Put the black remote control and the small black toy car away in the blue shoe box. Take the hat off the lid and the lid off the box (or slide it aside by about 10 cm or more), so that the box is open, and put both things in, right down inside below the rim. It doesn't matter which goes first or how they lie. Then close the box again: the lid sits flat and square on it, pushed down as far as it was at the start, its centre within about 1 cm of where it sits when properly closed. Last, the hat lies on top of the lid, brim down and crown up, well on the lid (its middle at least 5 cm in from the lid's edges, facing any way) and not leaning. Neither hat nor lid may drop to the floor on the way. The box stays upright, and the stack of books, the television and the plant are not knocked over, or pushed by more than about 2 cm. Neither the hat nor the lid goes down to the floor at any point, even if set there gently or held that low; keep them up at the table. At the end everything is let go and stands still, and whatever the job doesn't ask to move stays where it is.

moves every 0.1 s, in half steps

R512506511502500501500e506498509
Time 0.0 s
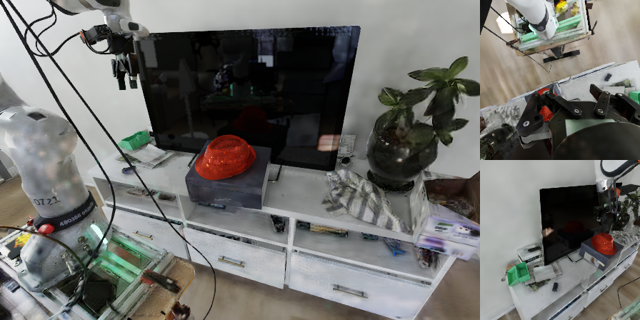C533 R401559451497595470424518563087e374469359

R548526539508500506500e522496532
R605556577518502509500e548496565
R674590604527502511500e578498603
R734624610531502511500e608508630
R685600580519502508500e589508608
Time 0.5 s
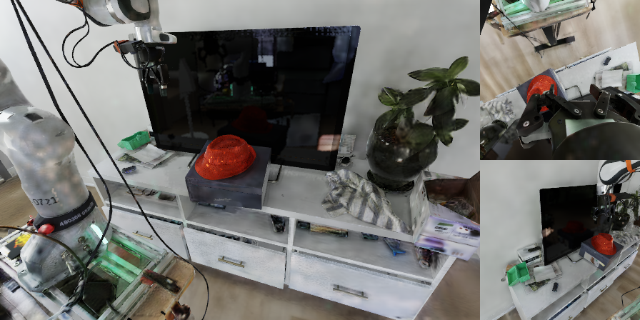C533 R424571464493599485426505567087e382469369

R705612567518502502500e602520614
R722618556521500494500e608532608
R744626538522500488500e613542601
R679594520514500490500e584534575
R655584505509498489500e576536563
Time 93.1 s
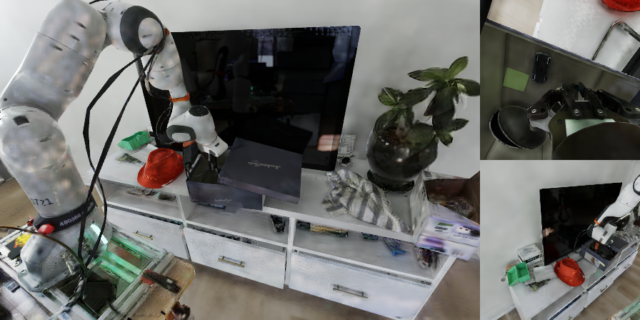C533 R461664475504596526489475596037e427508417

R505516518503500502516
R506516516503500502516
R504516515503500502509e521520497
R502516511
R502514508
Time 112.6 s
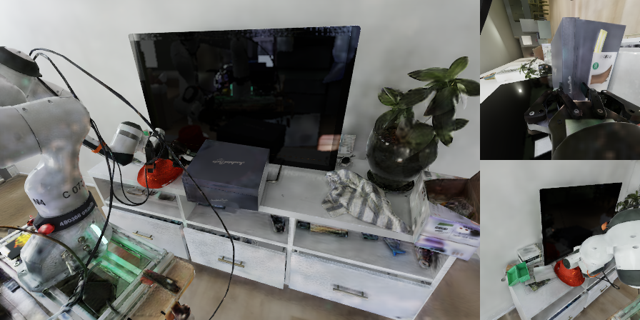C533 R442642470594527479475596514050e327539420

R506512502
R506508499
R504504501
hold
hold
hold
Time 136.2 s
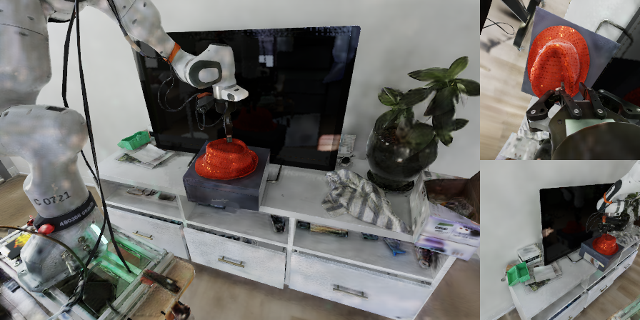C533 R481617467500600500487500599041e401486409

hold
R501470498
R501442498
R491406484500498500540
R482382473501498498540
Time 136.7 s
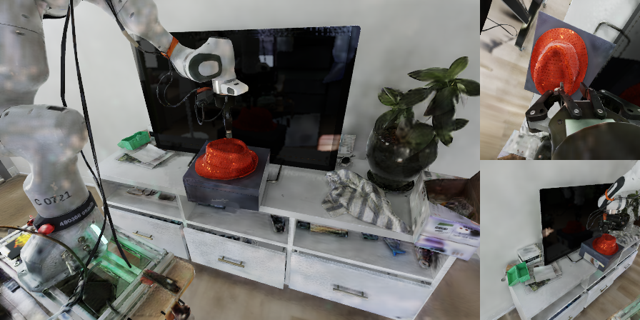C533 R481610466500600500488500599049e400483405

R471378464501498498540
R459386456502498501533
R461426465503498502523
R471462476503500502514
R481492485500500500505
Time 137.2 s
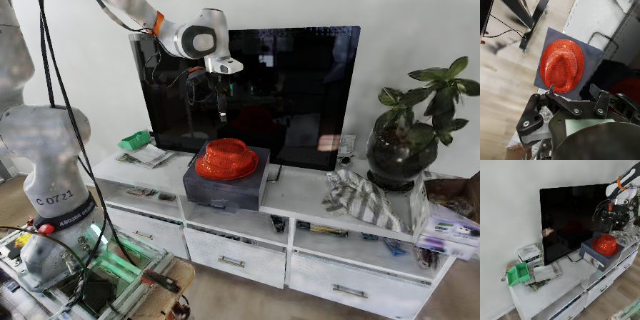C533 R478592461499600501488498599086e398475389

R489506491
R495510497
R498508499
R503504499
R507502500
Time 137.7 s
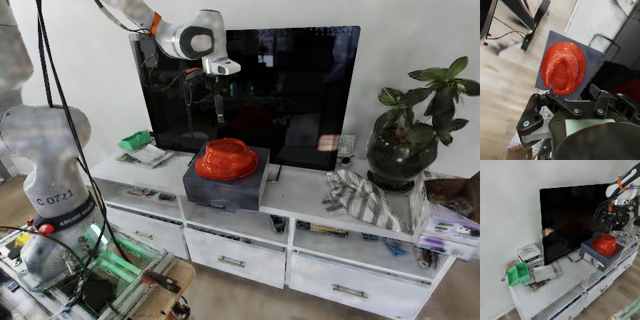C533 R476593460499600500487500599086e398474388

R507500500
R506500502
R505500503
R504502505
R503502502
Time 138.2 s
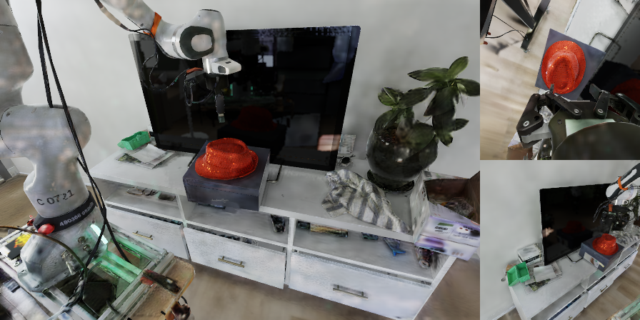C533 R476593460500600500487500599086e398474388

hold
hold
hold
hold
hold
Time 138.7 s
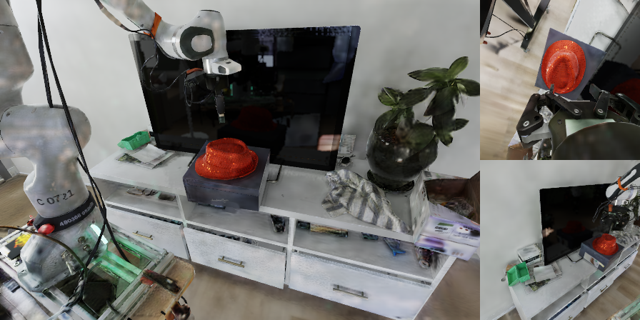C533 R477593461500600500487500599086e398474388

hold
hold
hold
hold
hold
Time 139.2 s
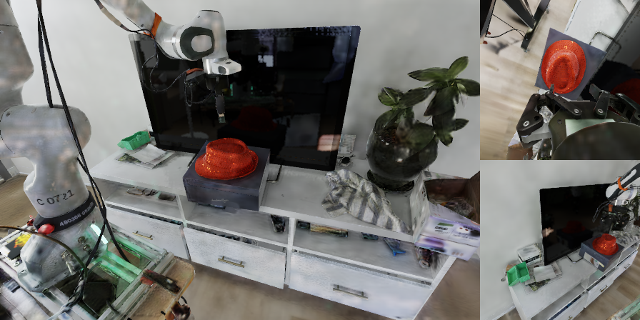C533 R477593460500600500487500599086e398474388

hold
hold
hold
hold
hold
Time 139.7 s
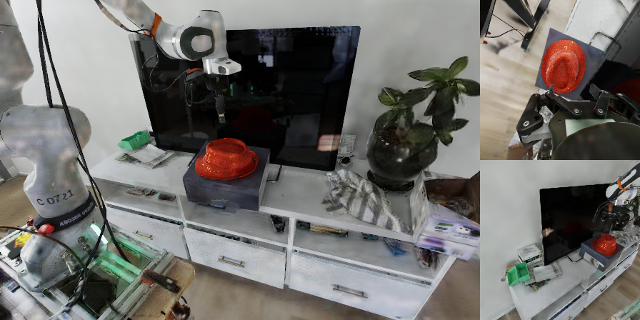C533 R477593460500600500487500599086e398474388

done
